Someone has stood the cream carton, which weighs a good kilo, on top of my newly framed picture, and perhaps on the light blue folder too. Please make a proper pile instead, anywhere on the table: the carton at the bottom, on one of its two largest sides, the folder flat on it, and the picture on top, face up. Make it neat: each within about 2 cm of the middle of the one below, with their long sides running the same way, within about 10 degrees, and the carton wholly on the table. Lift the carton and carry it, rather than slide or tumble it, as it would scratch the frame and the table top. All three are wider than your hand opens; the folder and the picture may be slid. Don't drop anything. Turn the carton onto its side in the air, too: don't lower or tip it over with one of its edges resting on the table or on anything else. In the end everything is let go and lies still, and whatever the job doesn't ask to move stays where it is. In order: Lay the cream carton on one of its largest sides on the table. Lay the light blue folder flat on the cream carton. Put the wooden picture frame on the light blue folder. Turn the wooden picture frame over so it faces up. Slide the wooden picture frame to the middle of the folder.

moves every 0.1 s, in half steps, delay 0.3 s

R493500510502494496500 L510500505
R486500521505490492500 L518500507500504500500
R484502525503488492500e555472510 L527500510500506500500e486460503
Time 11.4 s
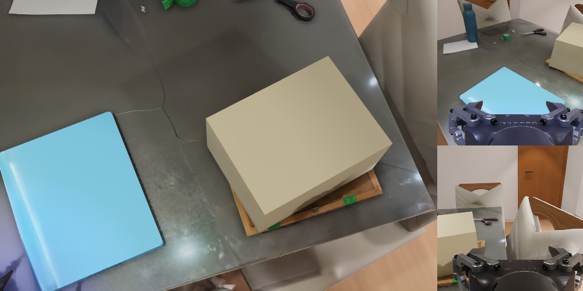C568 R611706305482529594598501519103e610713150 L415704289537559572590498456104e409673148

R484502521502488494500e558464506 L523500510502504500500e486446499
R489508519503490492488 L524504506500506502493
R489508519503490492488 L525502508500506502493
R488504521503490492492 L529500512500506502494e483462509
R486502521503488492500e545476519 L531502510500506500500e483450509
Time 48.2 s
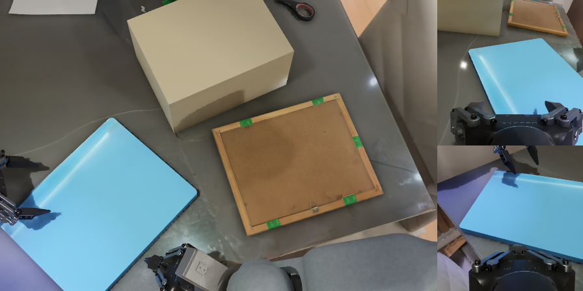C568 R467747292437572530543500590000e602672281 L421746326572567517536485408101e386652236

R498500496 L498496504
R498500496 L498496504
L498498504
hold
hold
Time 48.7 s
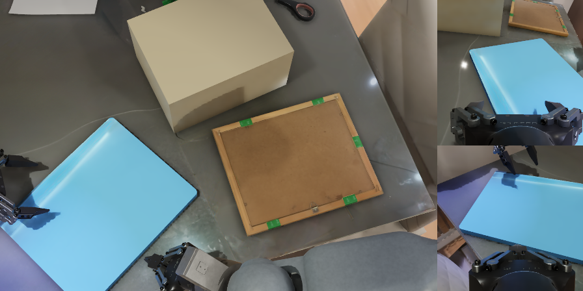C568 R467746292437572530543500590000e602671281 L421746326572567517536485408101e386652236

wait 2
R501498510498498502514 L501498488502496502490
R500498522498496502509 L502498476504494504490
R505496538498498502506 L504494468506494502500
R505496536 L510494471506494502500
R504496528e500470506 L509494481
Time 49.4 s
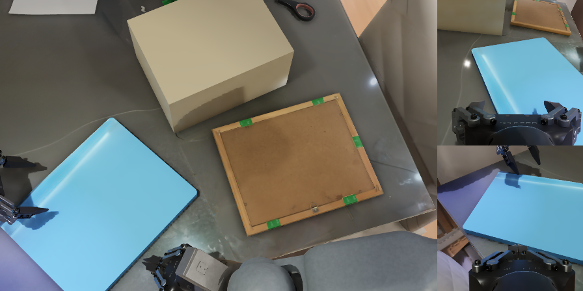C568 R467746292436572528541501591006e602670282 L420746325570569520539487409095e385652233

R502496524500498502525e498466506 L511492481504498502477
R502494526498496502526 L506492476506496504477
R506494534498498500518 L506492470506494502484
R506492534498498502500 L510490473506494502500
R504490534500498502500 L510490473506496504500
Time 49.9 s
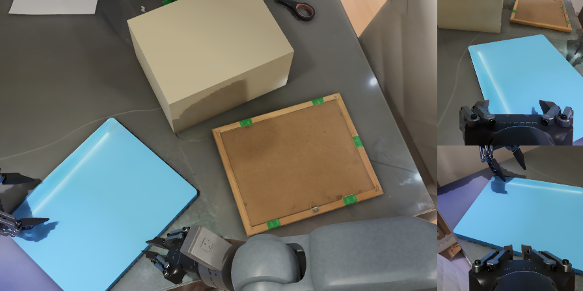C568 R467745298435571525539503592022e603665282 L420745319566570526544492410078e382653219

R503492536500498502525 L508490473506496504474
R502490532498496502525 L508488473506494502474
R505490536498498502517e500474502 L508490473506494502482
R505490536500498502505e498474504 L508492473506494504495
R506494532 L510490473506494504500
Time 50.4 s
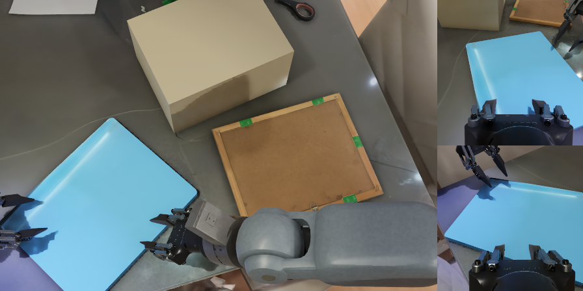C568 R467744305433571521536506593047e604661282 L420743312561572533549498413054e382656203

R502494530498498502526 L510492473506496504474
R502494532498496502525 L508494473506496504474
R503494536498498502517 L506494470504494504482
R504494534498498502500 L506496468504494504495
R504494532 L508496471506496504500
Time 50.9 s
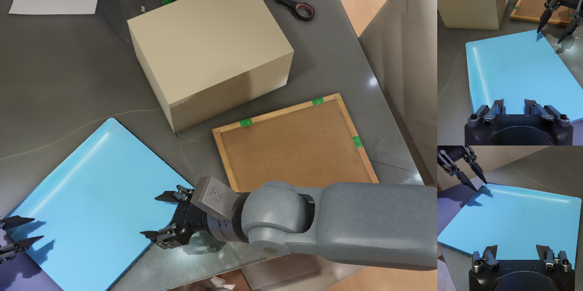C568 R468742312431570518533508594073e604657283 L420741305556573540554505416028e384658189

R504496532500498502518 L508500471506494504482
R504500530498496502518 L506502470504494504482
R504502534498496502512 L508504469504496502491
R504502534 L506502472506494504500
R504502530498498502500 L506504472504494504500
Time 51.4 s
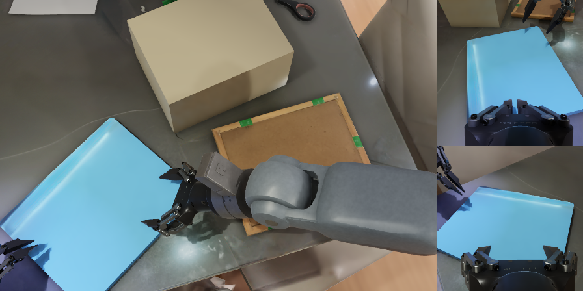C568 R469741319429569515530510595093e603656283 L420741298550573547559511420005e388660176

R504502526 L508502475504496502500
R505500520 L505500484
R501504514 L505506486502498502500
R499508512498498502500 L505510486
R503510516 L507512482502498502500
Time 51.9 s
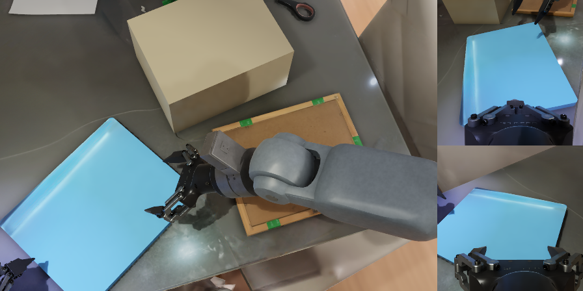C568 R469741325428569512528512595100e601656284 L420741292545573552563516424000e392660166

R505510518500498500500 L505510486504496502500
R501508514 L507508486
R501506512 L505508486502498502500
R503506510498498502500 L503508488
R501506508 L507506488
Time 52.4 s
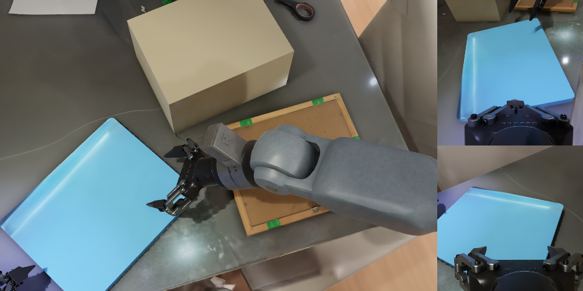C568 R469743328428568511526513596100e600657284 L420743289542573555564519426000e395660162

R503508512 L505506490502498500500
R501506508 L505508490
R501506510 L507508488502498502500
R501506510498498500500 L505506490
R501506508 L507506488
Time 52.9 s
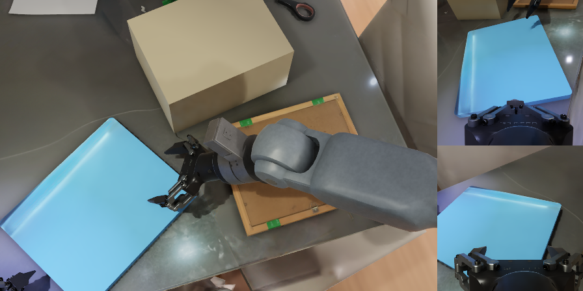C568 R470744330427568509525514596100e598658284 L420745287539572556566521427000e397660159

R503504512e500518498 L505506490502498500500
R501506508500498502500e502520498 L503506490
R501504510 L505506488502498502500
R503504510 L505504492
R502502506 L509504493
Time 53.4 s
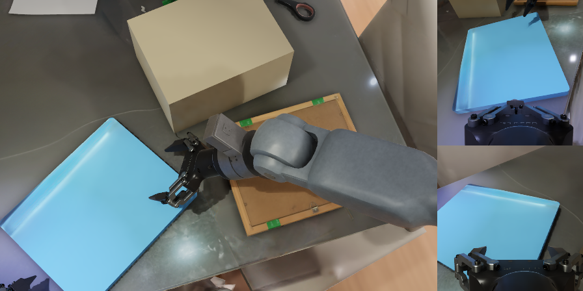C568 R469746332427568508523514596100e597660285 L420746285537572558567523429000e398660156

L504502496
L504502498
L504500498
L504500498
hold
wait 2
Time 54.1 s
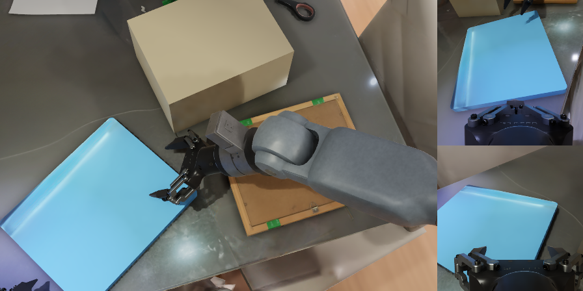C568 R470746333427567508523514596100e597661285 L420747284536572559567524430000e400660155

R500512498 L500512500
R498522496 L502524502
R498530496 L502530504
R498530498 L500528506
R498528500e498532496 L498526506
R498520498e500530494 L499520508
R494512498 L501516508
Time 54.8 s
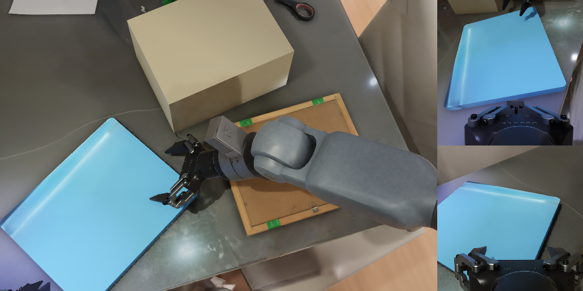C568 R469751332426567507523515596100e596664284 L421752284536572559567524430000e398660157

R492506495 L507508513
R489504491 L511504517
R483498481498500502500 L511496515502502498500
R480496474496498502500 L513492511
R482496475496496502500 L511490511
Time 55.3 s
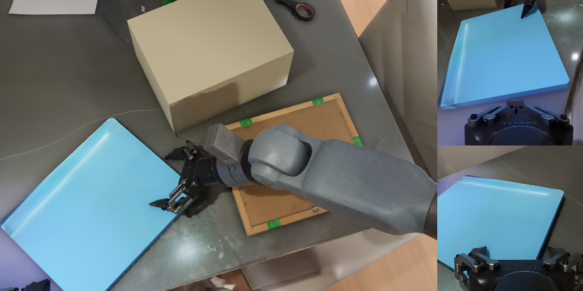C568 R468755331427568507523515596100e596668284 L422756286536572559567524430000e397661159

R476494466496494504500e498518496 L515486513504504498500
R469492458496492506500e496522496 L521482516506504496500
R467490452494490506500 L523480518506504496500
R469478454494490506500 L521470518506504496500
R469466454494490506500 L521458516506504496500
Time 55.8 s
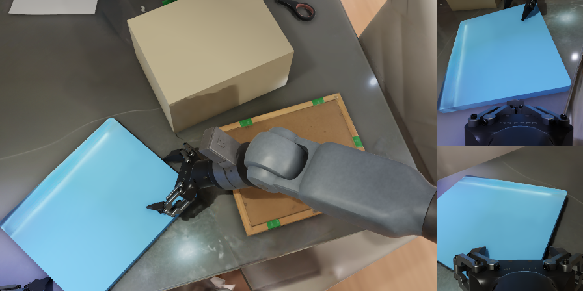C568 R467756330427568507524515596103e595670284 L423756286536572559567524429000e396662160

R467458455496492506500 L519452515506504496500
R469462454496492506500 L521458514504504498500
R469462454496492506500 L521458516504504498500
R469458454496492506500 L521454514506504496500
R469456454496492506500 L521450514506504496500
